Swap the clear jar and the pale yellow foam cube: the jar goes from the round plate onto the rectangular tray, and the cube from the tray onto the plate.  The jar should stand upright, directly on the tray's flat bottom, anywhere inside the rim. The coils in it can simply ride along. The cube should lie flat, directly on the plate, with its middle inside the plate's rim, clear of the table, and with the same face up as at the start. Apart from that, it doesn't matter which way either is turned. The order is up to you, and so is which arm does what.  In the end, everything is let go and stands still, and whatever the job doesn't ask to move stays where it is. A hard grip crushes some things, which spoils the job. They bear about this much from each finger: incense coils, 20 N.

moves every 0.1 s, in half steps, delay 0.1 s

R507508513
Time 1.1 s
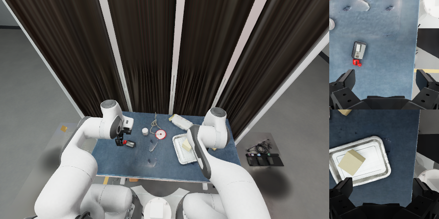C550 R562711355498600501495501400085e557627237 L439711363500600499496499400085e432627245

R514518523500496500500
R530536548500488500500
R540548565500484500500
R549556579500478500500
R550558583498470499500
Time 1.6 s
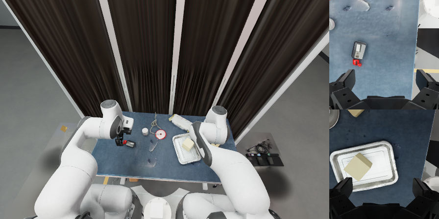C550 R568720365498600501505501400085e558622250 L439711363500600499496499400085e432627245

R551556585500466498500
R546556584500464500500
R547556579500462500500
R547554579498462500500
R544554582500462500500
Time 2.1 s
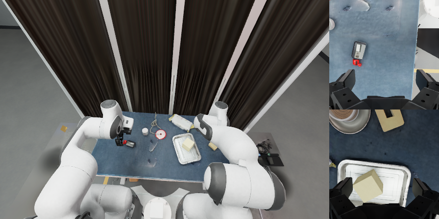C550 R581735386499600500538500407085e562620281 L439711363500600499496499400085e432627245

R544556582500460500500
R545560580500462500500
R547562579500466500500
R544562576500472500500
R538562567500476500500
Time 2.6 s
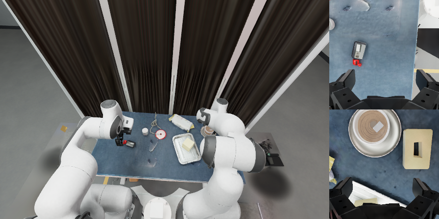C550 R593751407500600500567500426085e565628308 L439711363500600499496499400085e432627245

R529554553500482502500
R522550542500488502500
R512538524500494500500
R505530513
R501514504
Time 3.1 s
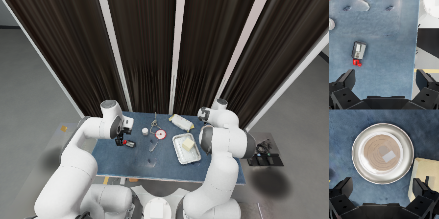C550 R599764417500600499576500435085e568637323 L439711363500600499496499400085e432627245

R500504502
hold
hold
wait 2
R500516502
R503532505
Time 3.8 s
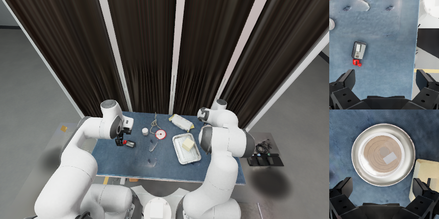C550 R599765418500600500576500435085e568639324 L439711363500600499496499400085e432627245

R505550511
R506556515
R508542517
R510528516
R512514518
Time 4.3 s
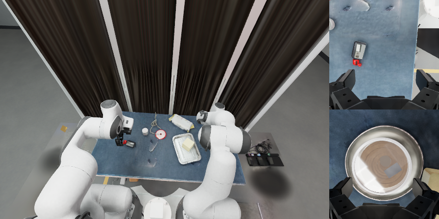C550 R601777420500600499576499435085e569645330 L439711363500600499496499400085e432627245

R512512518
R514512517
R514510517
R509506510500498502460
R501502506500498502460
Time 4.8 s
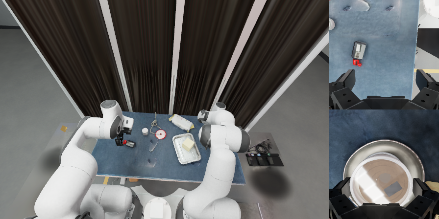C550 R604780424500600500576500435083e571649333 L439711363500600499496499400085e432627245

R498500500500498500460
R498502500500500500460
R498502500500500500460
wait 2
R500484500
R500468500
R497430495
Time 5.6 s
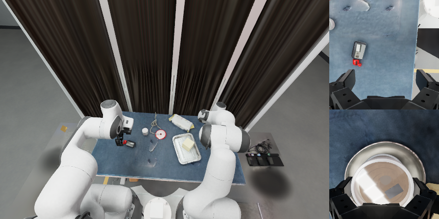C550 R604777425499600500576501435080e571647331 L439711363500600499496499400085e432627245

R493406487
R474410469
R460428454
R436462431
R426478419
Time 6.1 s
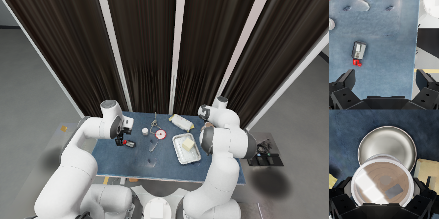C550 R597759418499600500576501435080e568636320 L439711363500600499496499400085e432627245

R417494411
R417500411
R420500412
R420498412
R418498412
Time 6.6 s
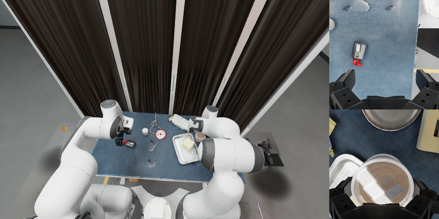C550 R572758392499600499576500435080e561624301 L439711363500600499496499400085e432627245

R416498413
R424500419
R431498426
R445498441
R451498450
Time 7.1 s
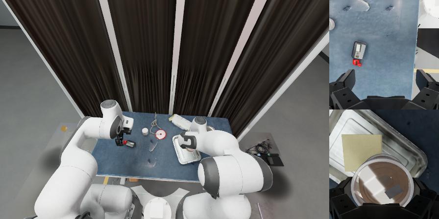C550 R554759373499600499576500435080e558620286 L439711363500600499496499400085e432627245

R468498468
R478498476
R492498492
R498498499
R501498504
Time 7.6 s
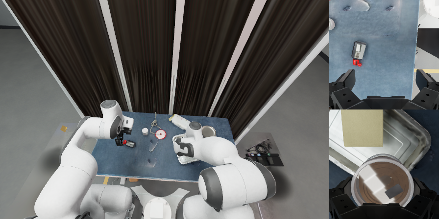C550 R547759366500600500576500435080e557619279 L439711363500600499496499400085e432627245

hold
hold
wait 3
R498514500
R496530501
R496552501
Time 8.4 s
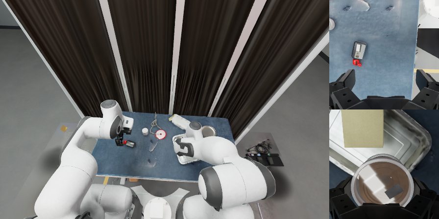C550 R547760366500600500576500435080e557620281 L439711363500600499496499400085e432627245

R496562501
R498562500
R498558500
R499542502
R499528502
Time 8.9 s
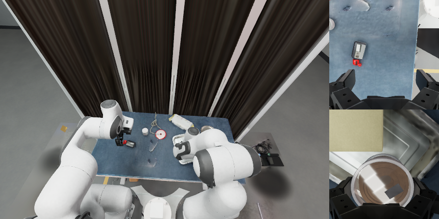C550 R547775366499600500576500435080e556623296 L439711363500600499496499400085e432627245

R499518502
R498516500
R498510500500502500514
R499504502500502500505
R500500500500500500505
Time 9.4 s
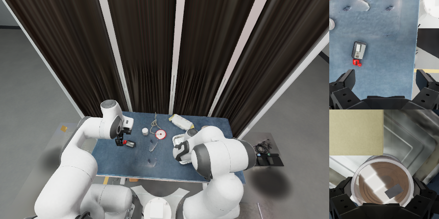C550 R547779367499600500576500435082e555625302 L439711363500600499496499400085e432627245

hold
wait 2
R500482498
R500462500
R500428500
R500410500
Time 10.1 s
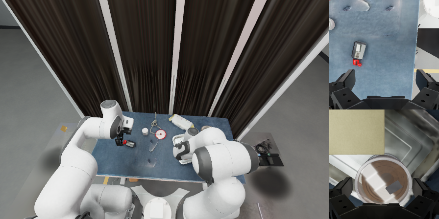C550 R547774367499600500576501435085e555623298 L439711363500600499496499400085e432627245

R505426523
R513452546
R518490570
R519504574498498499500
R511508557
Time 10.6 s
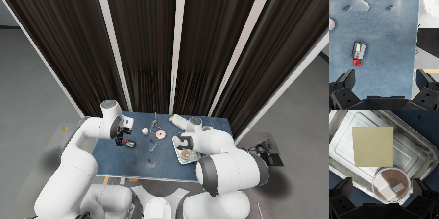C550 R550761378499600500576501435085e557621290 L439711363500600499496499400085e432627245

R509504539
R506498515
R503498503
hold
hold
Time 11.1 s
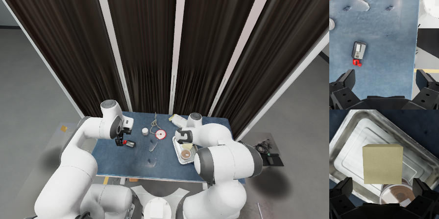C550 R551762385500600500576500435085e557623298 L439711363500600499496499400085e432627245

R503516505
R509530510
R512554518
R513566520
R507560513
R501550506
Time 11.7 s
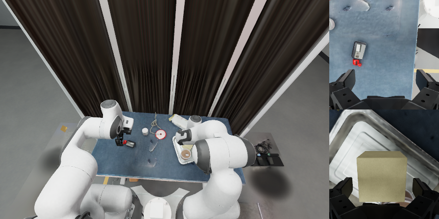C550 R553773387500600499576499435085e557627307 L439711363500600499496499400085e432627245

R500530502
R500524502
R501512504500500502460
R501504504500500502460
R499498502500500500460
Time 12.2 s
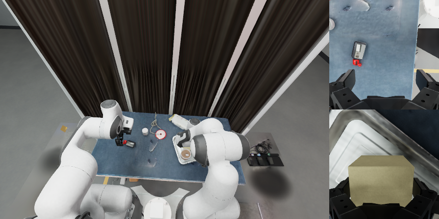C550 R554780387500600499576500435076e556630314 L439711363500600499496499400085e432627245

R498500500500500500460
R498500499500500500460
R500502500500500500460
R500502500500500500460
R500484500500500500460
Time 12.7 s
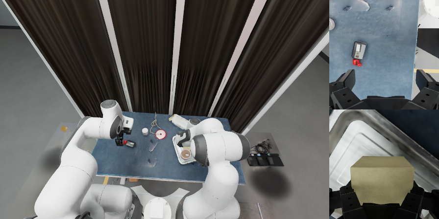C550 R553780388500600499576500435058e557630313 L439711363500600499496499400085e432627245

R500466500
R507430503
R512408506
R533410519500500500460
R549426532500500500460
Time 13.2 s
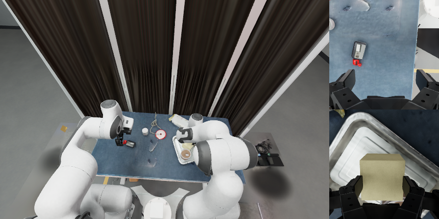C550 R555765389500600500576500435052e558626304 L439711363500600499496499400085e432627245

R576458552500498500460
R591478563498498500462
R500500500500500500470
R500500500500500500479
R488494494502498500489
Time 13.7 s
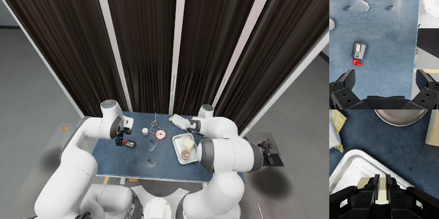C550 R567758397499600500577500436006e561626304 L439711363500600499496499400085e432627245

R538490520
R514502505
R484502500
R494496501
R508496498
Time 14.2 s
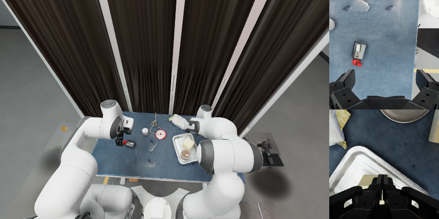C550 R568757398500600500577500436001e560625303 L439711363500600499496499400085e432627245

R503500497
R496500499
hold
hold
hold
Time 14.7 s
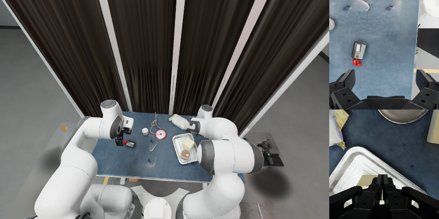C550 R569757398500600500577500436001e560625303 L439711363500600499496499400085e432627245

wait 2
R488504491500500500540
R473508482500500500540
R449514465500500500540
R434518456500500500540
R438518455502500500540
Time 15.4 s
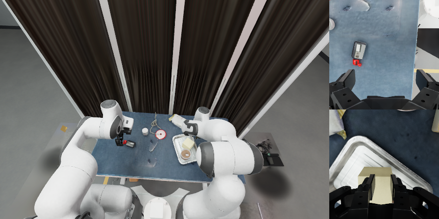C550 R562759393499600499577500436028e559624301 L439711363500600499496499400085e432627245

R446516461502502500540
R465510473500502500540
R473506482500500500534
R490502494502500500525
R497502497500500500515
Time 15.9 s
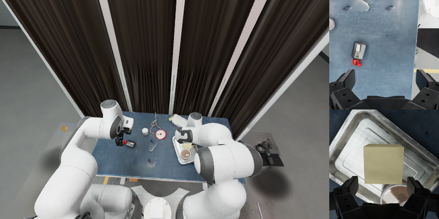C550 R551762385499600500576500435074e557623297 L439711363500600499496499400085e432627245

R500502500500500500506
hold
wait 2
R506516507
R511530514
R514554517500502500500
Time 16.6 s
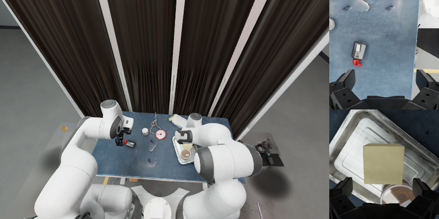C550 R551764385500600500576500435085e557624299 L439711363500600499496499400085e432627245

R512564518
R507560511
R501548506
R500530502
R499524502
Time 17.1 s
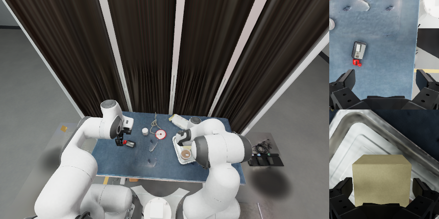C550 R554778388500600500576500435085e557629312 L439711363500600499496499400085e432627245

R499512502500500500460
R499504502500500500460
R500498502500500500460
R500498500500500500460
R500500498500500500460
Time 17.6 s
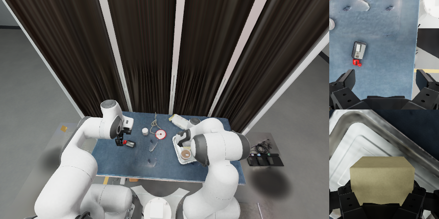C550 R554780388500600500576500435059e557631314 L439711363500600499496499400085e432627245

R500500498500500500460
R500500498500500500460
R500482498500500500460
R500466500
R505432503
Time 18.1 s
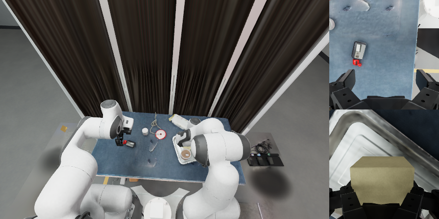C550 R554778388500600500576500435057e557630312 L439711363500600499496499400085e432627245

R510412506
R531412519
R549424532
R578460552
R591480563
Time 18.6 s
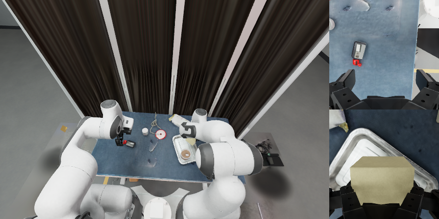C550 R562758393500600500575500434057e559624301 L439711363500600499496499400085e432627245

R599498571
R597502574
R597502574
R597504572
R587522566
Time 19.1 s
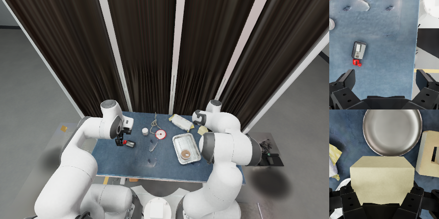C550 R588757411500600500575500434057e566631313 L439711363500600499496499400085e432627245

R575538558
R548552540
R529554526
R509542512
R502532508
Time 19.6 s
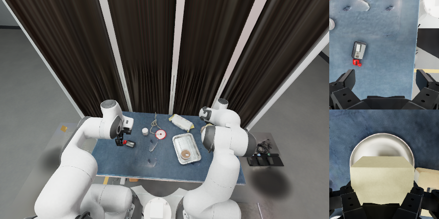C550 R603768421500600499576500434057e572641326 L439711363500600499496499400085e432627245

R501514506
R501504504
R501498504
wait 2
R499516502
R500532502
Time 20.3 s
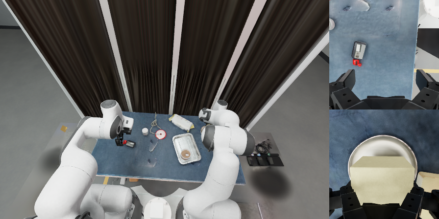C550 R603771422500600499576500435058e572644329 L439711363500600499496499400085e432627245

R501540504
R501534506
R501520506
R501516504
R500510502502500500527
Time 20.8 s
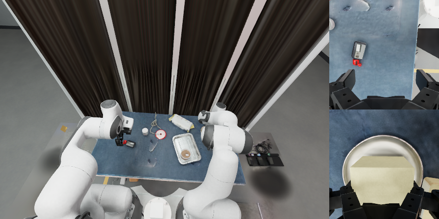C550 R603779422500600499576500435058e573647332 L439711363500600499496499400085e432627245

R500504502502500500527
R500502500500500500527
R500500500500500500520
R500500500500500500511
hold
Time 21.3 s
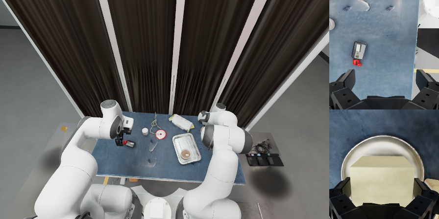C550 R603780422500600500576500435084e573648332 L439711363500600499496499400085e432627245

hold
hold
R500486500
R500470500
R500440498
R499424496
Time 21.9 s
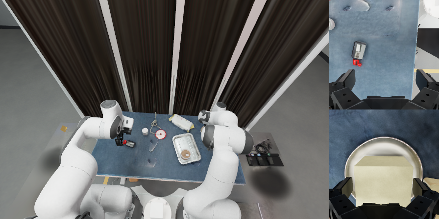C550 R603774423499600501576501435085e573645330 L439711363500600499496499400085e432627245

R501428496
R501440496
R501462496
R500472498
R500488498
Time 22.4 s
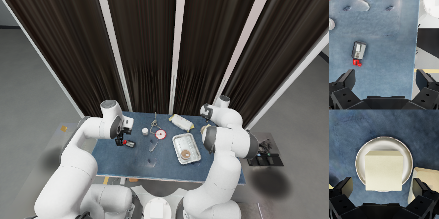C550 R603760423499600500576501435085e572639324 L439711363500600499496499400085e432627245

hold
hold
hold
hold
hold
